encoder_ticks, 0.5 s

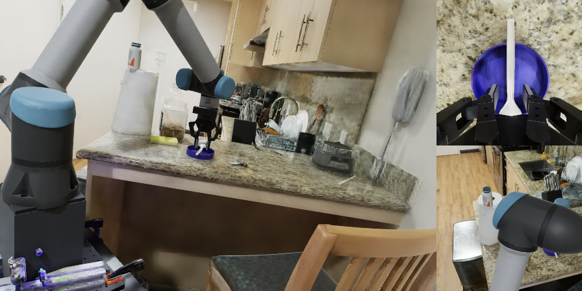R joints -183 -62 102 -130 -90 -219, 604 107 43, 0 0 -100, -59 81 0, 35. Camera -202 -670 342, 73 63 -25, 68 -72 18
-30,1337,3209,574,1026,-439,35

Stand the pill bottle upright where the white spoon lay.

-6,1263,3163,695,1025,-414,36
